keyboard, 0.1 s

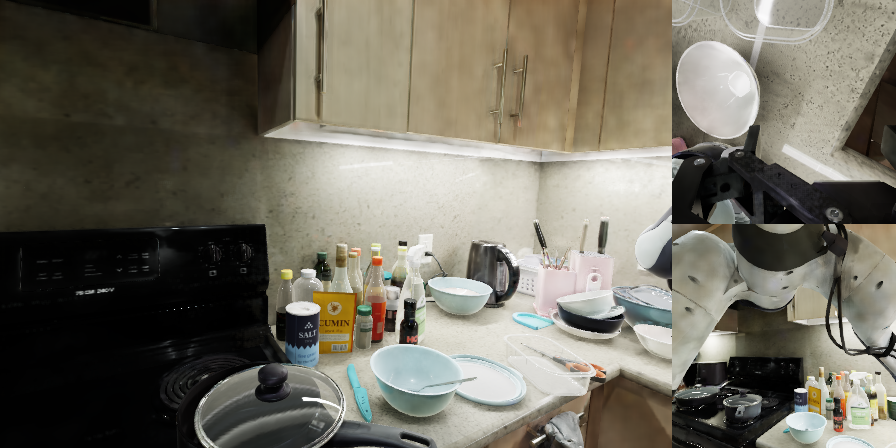R 811 302 735, 29 91 31, -62 42 -66, 88. Camera 442, 0 11 99, 100 -3 0

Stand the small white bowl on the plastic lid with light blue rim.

> d1 f1
